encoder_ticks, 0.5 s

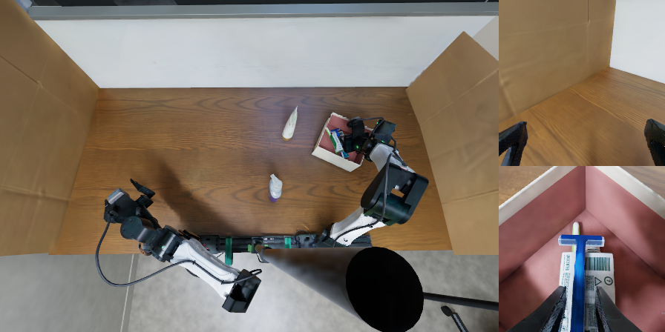R joints -26 109 67 -16 -28 -35, 434 -381 78, 62 21 -76, 30 -95 -2, 24. L joints 58 17 13 -1 15 1, 167 447 237, 71 70 -9, 70 -71 0, 92. Camera 21 39 903, 33 -1 -95, -1 -100 0
1749,3289,2810,1864,1733,1652,24,2709,2238,2198,2034,2214,2064,92

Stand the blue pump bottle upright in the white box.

1772,3119,2747,1787,1748,1683,31,2709,2238,2198,2034,2214,2064,92
